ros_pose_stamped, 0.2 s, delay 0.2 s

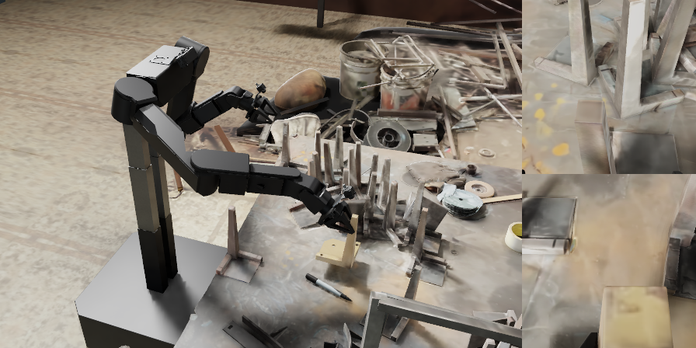R 743 -265 195, 81 -4 -58, -5 -100 0, 21. L 308 267 209, 91 2 -41, 2 -100 0, 63. Camera 923 -1520 1234, -29 77 -56, 94 35 0
right_pose: {position: {x: 0.7428, y: -0.2655, z: 0.1946}, orientation: {x: 0.890, y: -0.024, z: 0.456, w: 0.011}}
right_gripper: {position: 0.0214}
left_pose: {position: {x: 0.3078, y: 0.2667, z: 0.2087}, orientation: {x: -0.839, y: -0.010, z: -0.543, w: 0.007}}
left_gripper: {position: 0.0631}

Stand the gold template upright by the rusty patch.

right_pose: {position: {x: 0.7599, y: -0.2709, z: 0.1732}, orientation: {x: 0.887, y: -0.072, z: 0.455, w: 0.040}}
right_gripper: {position: 0.0000}
left_pose: {position: {x: 0.3078, y: 0.2666, z: 0.2087}, orientation: {x: -0.840, y: -0.010, z: -0.543, w: 0.007}}
left_gripper: {position: 0.0643}
